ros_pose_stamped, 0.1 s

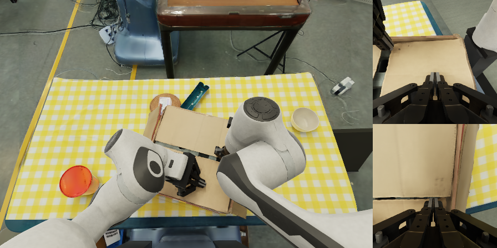R 381 -180 203, -10 0 -99, -29 -96 3, 1. L 315 -77 196, -21 -66 -72, -95 32 -1, 1. Camera 228 -34 876, 40 0 -91, -1 -100 -1
right_pose: {position: {x: 0.3809, y: -0.1797, z: 0.2025}, orientation: {x: 0.988, y: -0.147, z: -0.050, w: 0.006}}
right_gripper: {position: 0.0014}
left_pose: {position: {x: 0.3145, y: -0.0766, z: 0.1959}, orientation: {x: 0.540, y: -0.753, z: 0.224, w: 0.302}}
left_gripper: {position: 0.0014}

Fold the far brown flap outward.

right_pose: {position: {x: 0.3998, y: -0.1841, z: 0.2562}, orientation: {x: 0.988, y: -0.152, z: -0.034, w: -0.005}}
right_gripper: {position: 0.0002}
left_pose: {position: {x: 0.3119, y: -0.0795, z: 0.1849}, orientation: {x: 0.535, y: -0.754, z: 0.220, w: 0.311}}
left_gripper: {position: 0.0000}
